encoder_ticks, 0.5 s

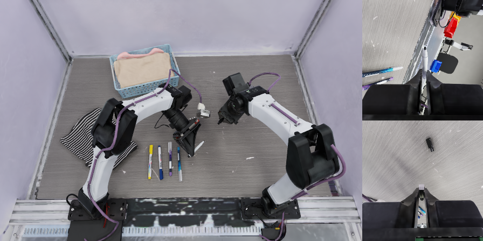R joints 22 91 66 -42 7 63, 323 -160 112, 40 4 -91, -60 -74 -30, 12. L joints -40 126 96 -69 60 11, 182 -33 114, -61 -61 -50, -34 -37 86, 8. Camera -159 -9 949, 49 1 -87, 0 -100 -2
2296,3084,2797,1566,2127,2761,12,1595,3485,3139,1258,2728,2168,8

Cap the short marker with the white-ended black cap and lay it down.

2406,2883,2605,1650,2176,2979,0,1595,3485,3139,1258,2728,2168,0
